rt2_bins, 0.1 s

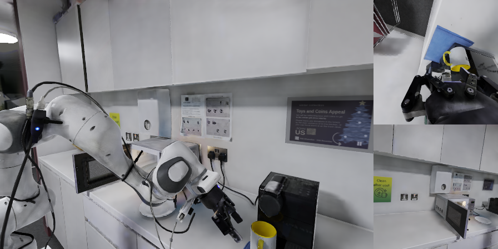R 410 -596 154, 19 -64 -74, 95 31 -3, 85. Camera -101 -770 560, 80 58 -14, 58 -81 -2

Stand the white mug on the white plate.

0 128 128 127 127 128 127 1
